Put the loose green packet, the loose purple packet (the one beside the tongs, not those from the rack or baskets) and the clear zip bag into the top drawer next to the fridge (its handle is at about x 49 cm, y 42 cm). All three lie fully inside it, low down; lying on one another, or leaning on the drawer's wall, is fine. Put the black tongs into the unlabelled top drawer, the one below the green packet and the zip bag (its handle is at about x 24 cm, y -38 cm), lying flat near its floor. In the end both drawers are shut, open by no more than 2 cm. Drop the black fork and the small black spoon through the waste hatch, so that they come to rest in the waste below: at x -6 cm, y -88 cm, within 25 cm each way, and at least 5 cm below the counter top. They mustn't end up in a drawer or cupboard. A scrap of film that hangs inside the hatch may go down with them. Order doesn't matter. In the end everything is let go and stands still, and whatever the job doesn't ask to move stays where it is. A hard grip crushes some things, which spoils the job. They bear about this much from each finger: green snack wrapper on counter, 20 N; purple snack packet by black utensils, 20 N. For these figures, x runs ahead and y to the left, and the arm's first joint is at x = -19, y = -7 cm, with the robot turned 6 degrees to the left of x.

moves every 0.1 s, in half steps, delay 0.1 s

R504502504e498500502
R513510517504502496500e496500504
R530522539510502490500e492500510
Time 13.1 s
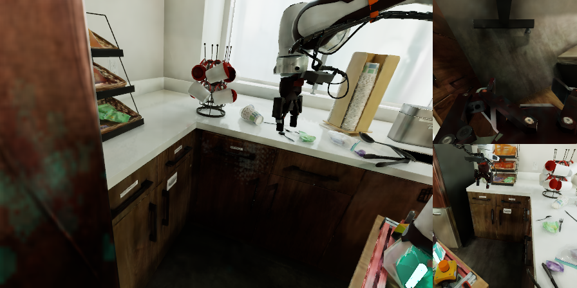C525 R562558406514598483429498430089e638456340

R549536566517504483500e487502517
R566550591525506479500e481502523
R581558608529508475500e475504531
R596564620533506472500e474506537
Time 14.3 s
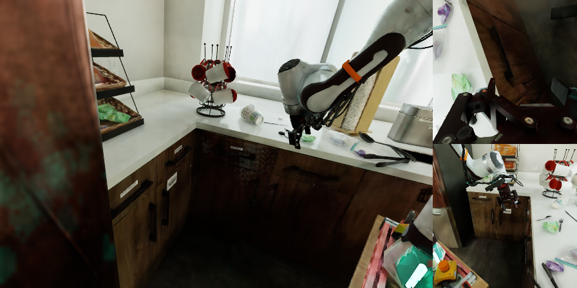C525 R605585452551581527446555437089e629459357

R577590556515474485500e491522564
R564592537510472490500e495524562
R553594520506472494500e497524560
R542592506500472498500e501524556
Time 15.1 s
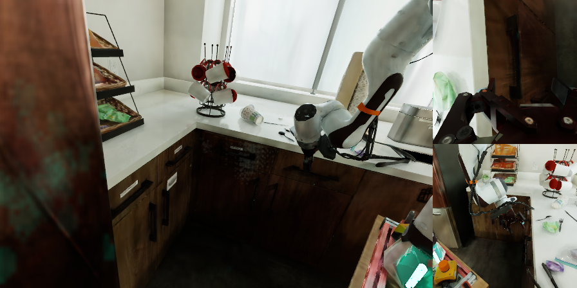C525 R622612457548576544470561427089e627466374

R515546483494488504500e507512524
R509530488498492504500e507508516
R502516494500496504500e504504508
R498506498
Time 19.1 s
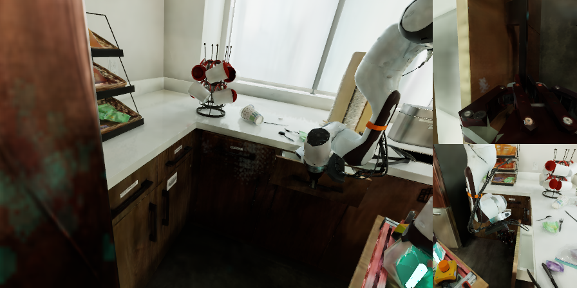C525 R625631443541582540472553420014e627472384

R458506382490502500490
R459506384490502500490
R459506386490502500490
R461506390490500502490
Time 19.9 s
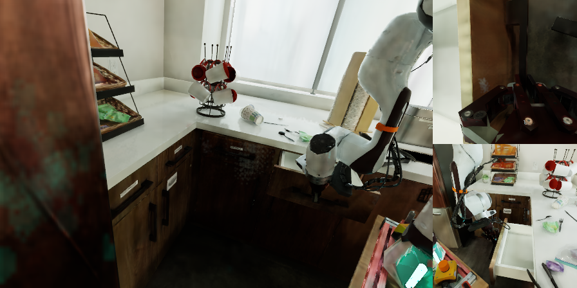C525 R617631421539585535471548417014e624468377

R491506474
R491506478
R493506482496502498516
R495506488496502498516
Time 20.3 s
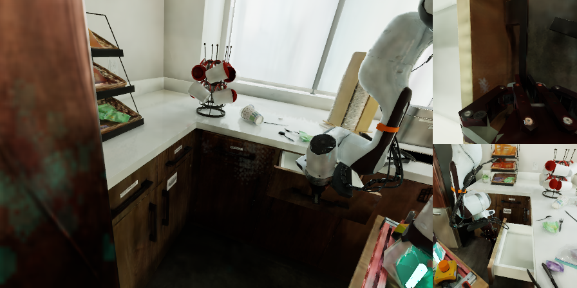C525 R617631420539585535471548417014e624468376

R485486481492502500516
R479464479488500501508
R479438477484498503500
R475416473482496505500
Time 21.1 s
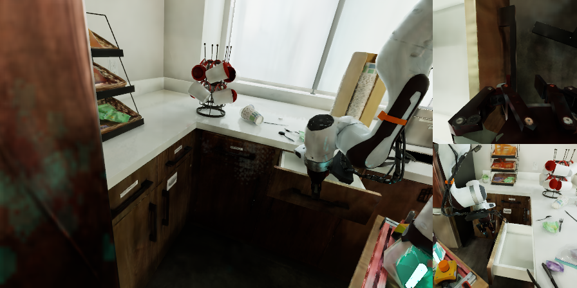C525 R612618414537591520467533412043e630460359

R558402501482494507523
R560404501482496507513
R562406501482496507524
R560406497482496505516
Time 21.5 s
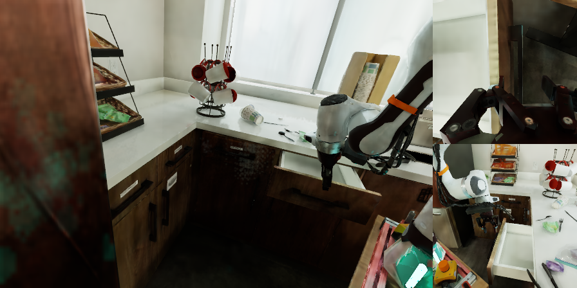C525 R619606416533594512466524409066e638456343

R554410493482494505522
R548416492480494507516
R532440489484494505508
R516462489490496504500
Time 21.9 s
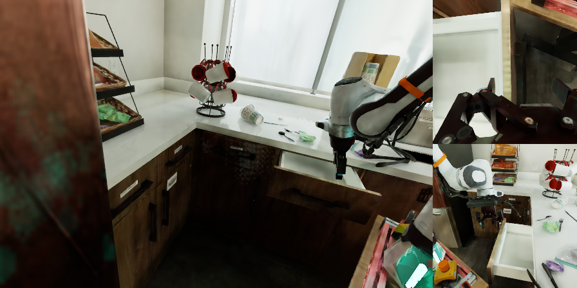C525 R627594417531595506466517408089e644456331

R506480490492496502500
R501492488492496502500
R501496488492496502500
R502496490492496502500
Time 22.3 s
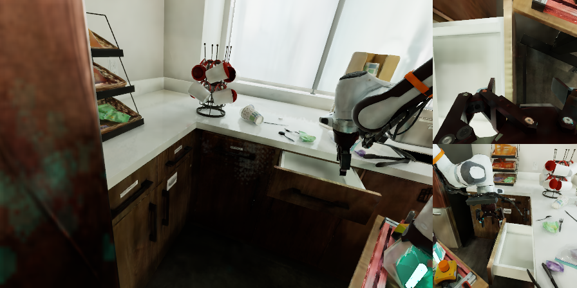C525 R627593417531595506466517407089e646456327

R502494492494498502500
R502494496
R500494500
R500496502
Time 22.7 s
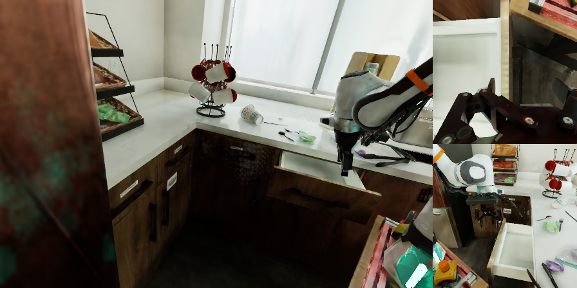C525 R627592415529596504467514407089e647456327

hold
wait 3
R502500504e496500504
R504498510498498500500e494498508
R511496522e491498514
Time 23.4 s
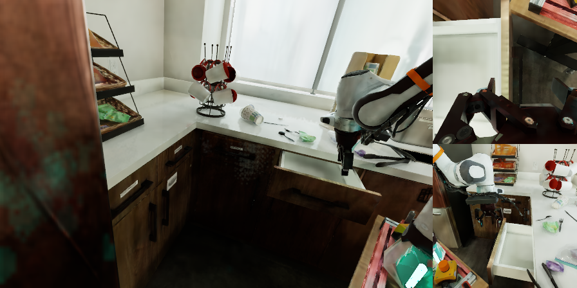C525 R627592415529596504467514406089e648456327

R522492535494496500500e485496523
R532490547492494500500e478496533
R543490560488492503500e472494545
R551492570488490503500e469494558
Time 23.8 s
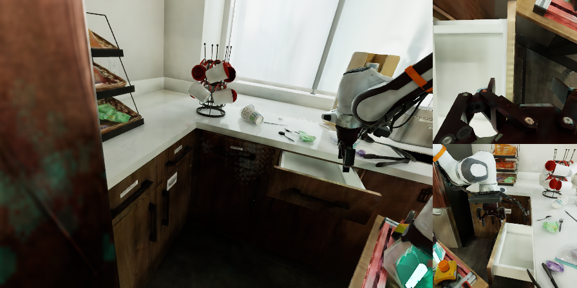C525 R630590419528596503470512405089e647456327

R560492577486488503500e467494570
R568494585484486505500e470496579
R576496589484486507500e472498587
R586498594484484507500e476500595
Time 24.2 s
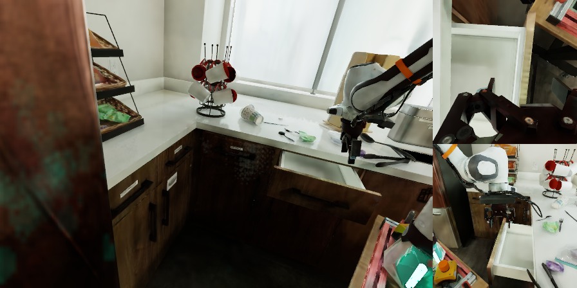C525 R640586430524597499476505403089e644456334

R597500596484482509500e483504599
R604502593486480509500e491506603
R610504593486480511500e499510604
R616506589489478513500e509514604
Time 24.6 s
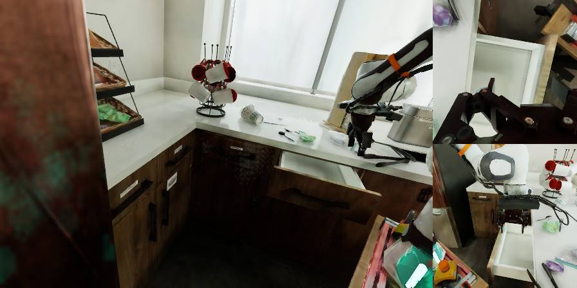C525 R656583442519598495485498401089e643456343

R622508584491478512500e517518603
R630512580493478514500e527520599
R635514572495478514500e535524597
R641516564497478514500e540526590
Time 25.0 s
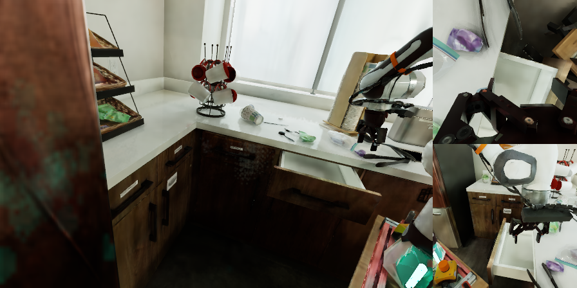C525 R675582452512599495497495400089e646458354

R641518558499478512500e546528584
R634518550499478512500e552530578
R624520542501480512500e553530570
R614522537503482512500e555530562
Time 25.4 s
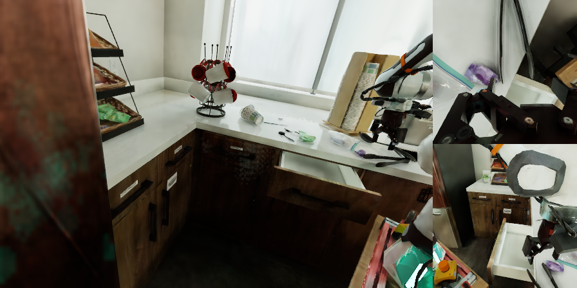C525 R696581458507600497508496400089e651460362

R602522531502484510500e553530554
R589522526502486508500e548528546
R573522523502488508500e544526540
R555520521502490506500e538522534
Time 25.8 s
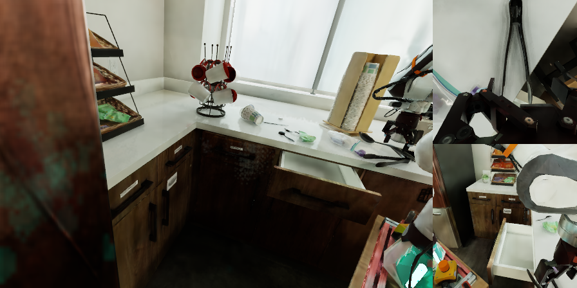C525 R710582459504600499515498401089e656463366

R537520518500492506500e529518527
R519518515500496504500e521514521
R507518514
R501518512
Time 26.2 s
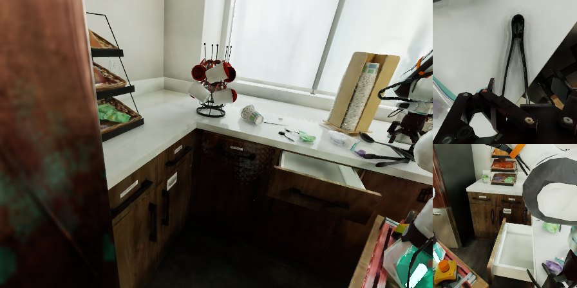C525 R716582461502600500518500402089e659464369

R500518510
R502518510
R504516508
R504512506
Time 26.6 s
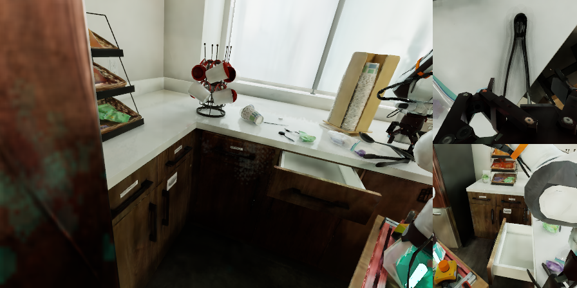C525 R715583461501600500518500402089e660465369

R504506504
hold
hold
R498496500
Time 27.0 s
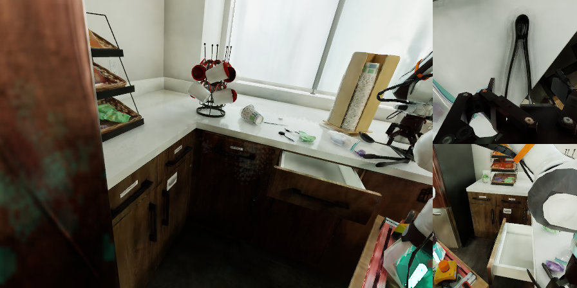C525 R716585462501600500518499402089e661466371

hold
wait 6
R496512496500500500482
R496522496500500500482
R494530494500502500485
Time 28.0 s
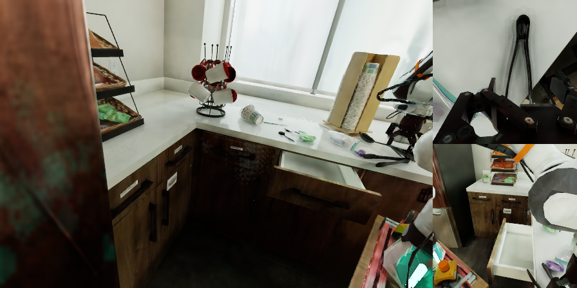C525 R716585462501600499518499402076e661466371

R496534496500502500495
R498536500
R498534502
R498534504
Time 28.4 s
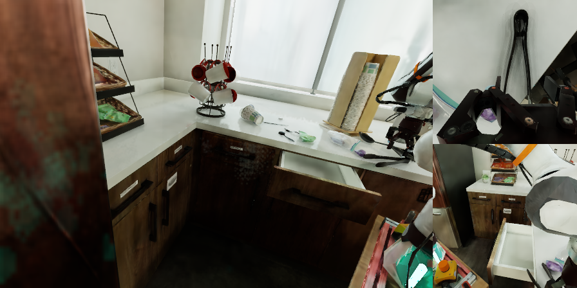C525 R715588461500600498518499402070e661466371

R498532504
R498530506
R498522506
R500518506
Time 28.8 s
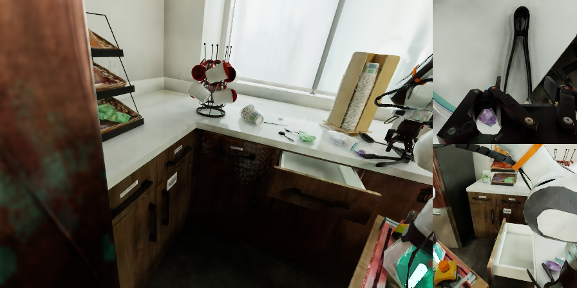C525 R715591460500600498518498402070e662467372

R500514506
R500512506
R500512506
R500512506
R500512504
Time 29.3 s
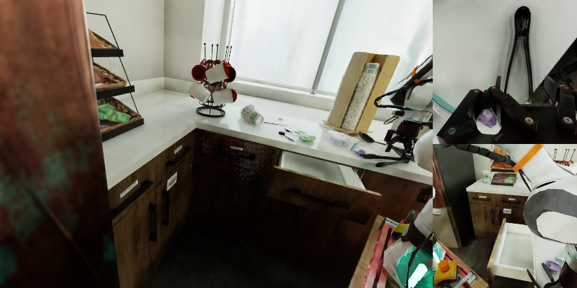C525 R715592461500600499518499402070e662467373

R498508502
R498504502
hold
hold
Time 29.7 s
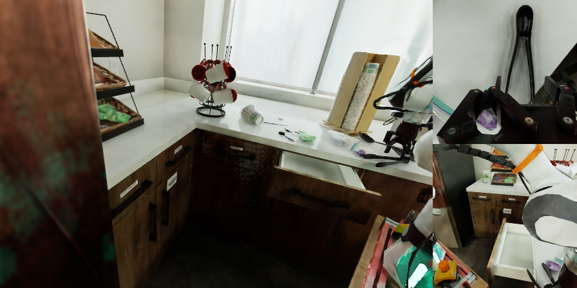C525 R715593461500600499518499402070e662467373

hold
hold
hold
R502514500
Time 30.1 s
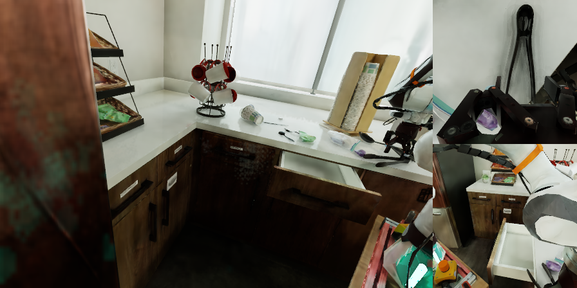C525 R715593461500600500518499402070e662467373

R502532500
R502538498
R500538498
R500526500
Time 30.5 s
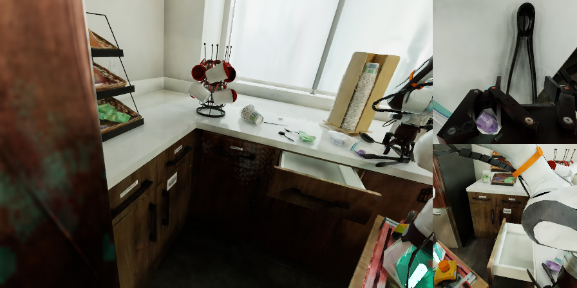C525 R715597461501600500517499402070e663468374

R502514500
R502506500500500500460
R502502500500500500460
R502502500500500500460
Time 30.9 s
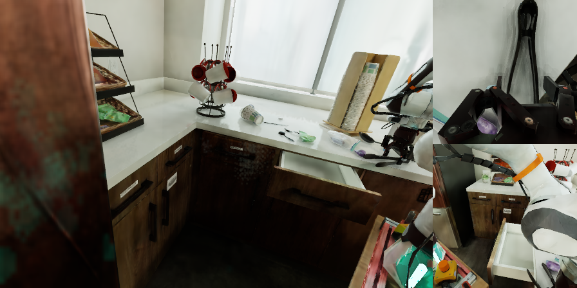C525 R715598461501600499517499402057e663469375

R502502500500500500460
R502502500500500500460
R500504500500500500463
R500480498500500500473
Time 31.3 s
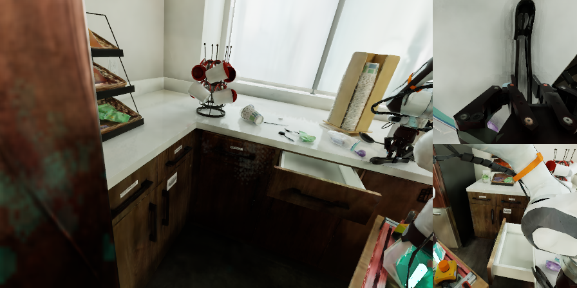C525 R715598461501600500517500401022e663469375

R500456498500500500479
R500426498500500500479
R500400496498500500479
R498388492
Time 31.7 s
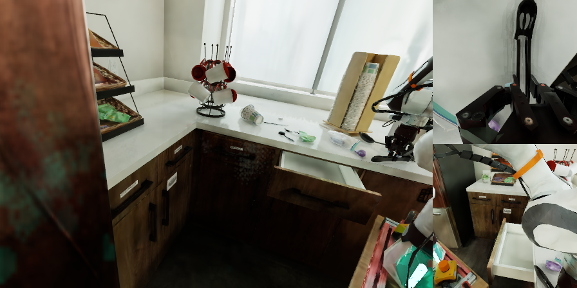C525 R715593462501600501517501402021e662467373

R498388490
R497418488
R497450488
R497474488
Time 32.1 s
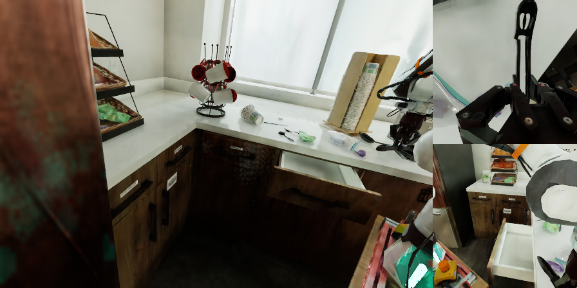C525 R715581463501600501517501402021e660465369

R497486488
R500488490
R500488490
R500486492
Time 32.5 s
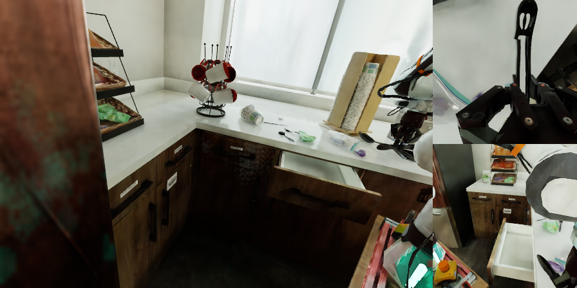C525 R715581462501600500517500401021e659464368

R502488494
R502490496
R502494498
hold
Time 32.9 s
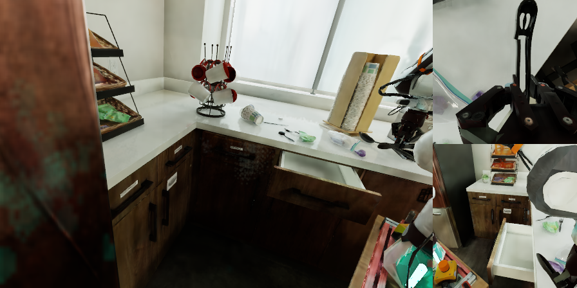C525 R715579461500600500517500401021e659464368

hold
hold
hold
R496502500e498500500
R476504505500504500490e492498498
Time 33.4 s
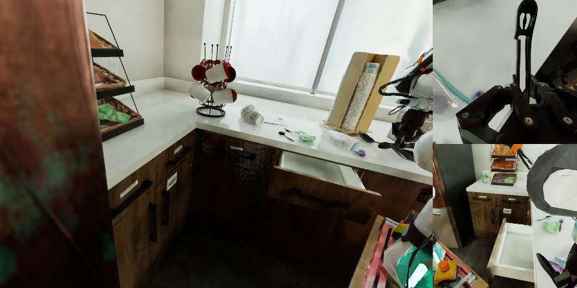C525 R715579461501600499517499401021e659464368

R450506510500508500490e484494497
R417510514500514500490e474492491
R384512513500518500490e465488486
R360514509502522500490e457484478
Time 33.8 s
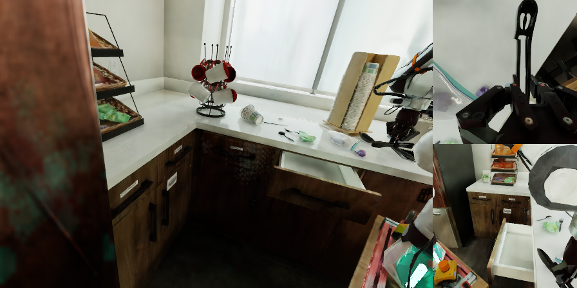C525 R707580464500600498513498401021e657464368

R344514503504526498490e452480468
R332516496506528498490e450478462
R327518486506532498490e450478456
R327518474506532498490e454478452
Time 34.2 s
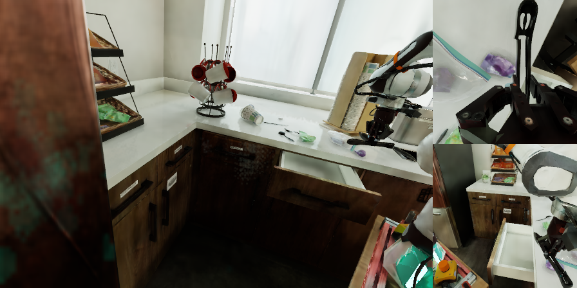C525 R680582466500600497498497400021e650461366

R332518464506532498490e458480448
R342518455506532498490e463480446
R356516451506532498490e469482445
R371516448508530498490e475484445
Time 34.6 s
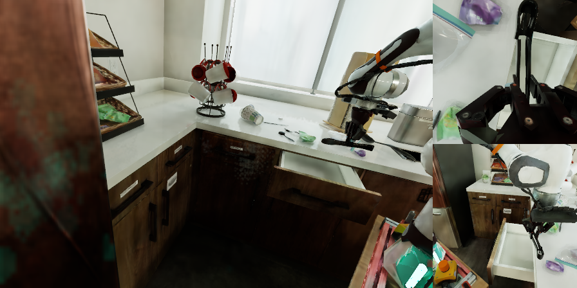C525 R656585462500600496484496401021e644459361

R390514449508526498490e480486449
R408512452508522498490e486488453
R430510459508518500490e490490460
R457506472508512500490e495492468
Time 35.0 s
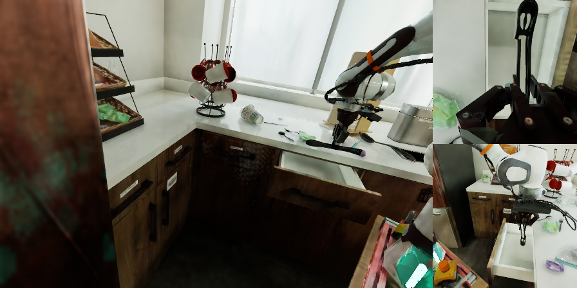C525 R636587454501600496470497405021e641458356

R481502483508506500490e499494476
R498500492506504500490
R504500498506502500490
R504500500506502500490
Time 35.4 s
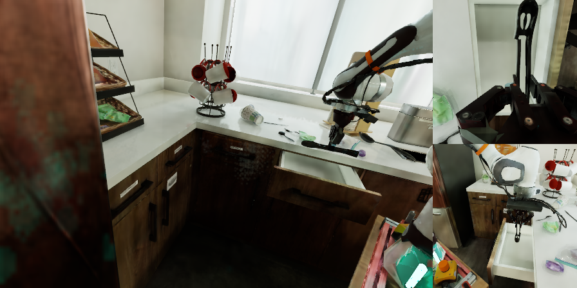C525 R634588452501600497467497406021e640457354

R504502500
hold
hold
R500522500
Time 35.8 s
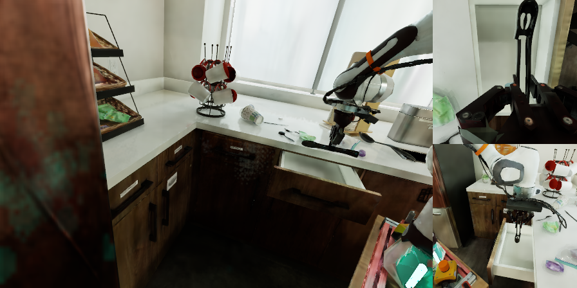C525 R634588452501600498467499406021e640457354

R500542500
R500566500
R500584502
R500596506
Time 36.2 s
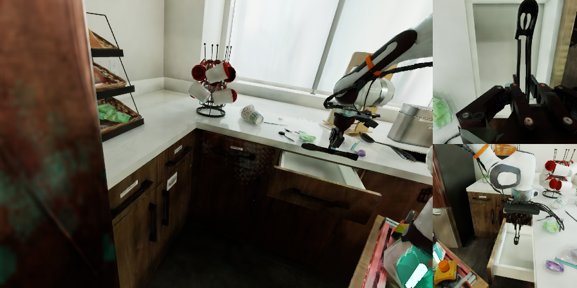C525 R634593451501600501467501406021e640458356

R500602510
R501602512
R501602512
R501602512
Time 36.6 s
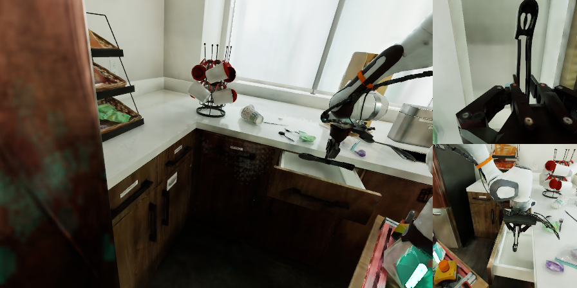C525 R634604451501600500467501406021e639460364

R501602512
R499602512
R499602512
R499600514
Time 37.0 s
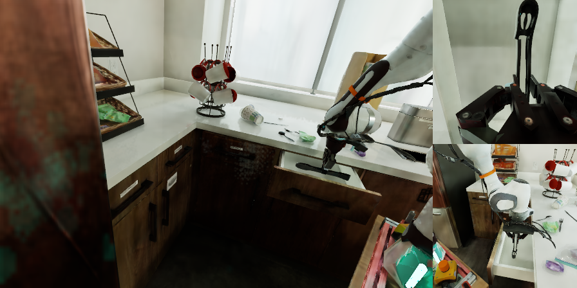C525 R634619450501600500467501406021e639465375

R499596518
R499584520
R499574520
R499554518
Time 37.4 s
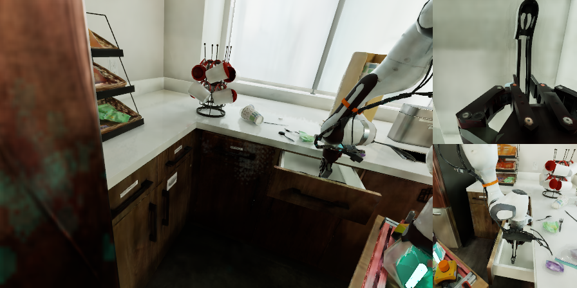C525 R634628450501600500467501406021e638470383

R499538518
R499524516
R499514516
R499512514498500500535
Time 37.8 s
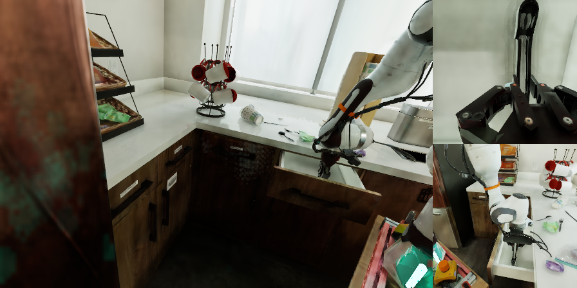C525 R634632451501600500467500406021e638473386

R499512512498500500535
R498512510498500500535
R500512508498500500525
R500496508498500500516
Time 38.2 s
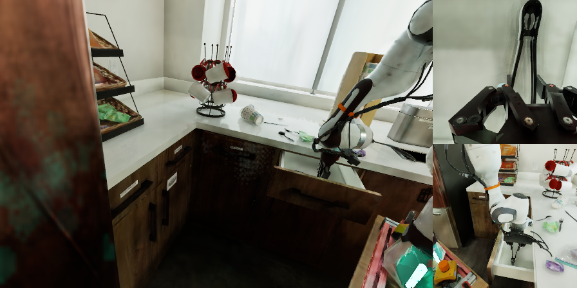C525 R634631451501600500467501406045e638473386

R500478508498500500506
R500458506
R500440502
R502432498
